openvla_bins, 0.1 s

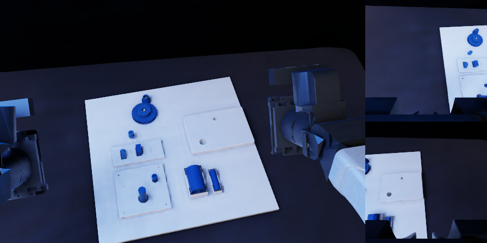R 187 38 766, -8 -13 99, 99 -10 7, 26. L -258 106 698, -10 -6 99, 99 -13 10, 23. Camera 823, 0 -58 -82

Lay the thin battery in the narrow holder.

134 127 126 128 129 129 89 128 128 128 128 128 128 78
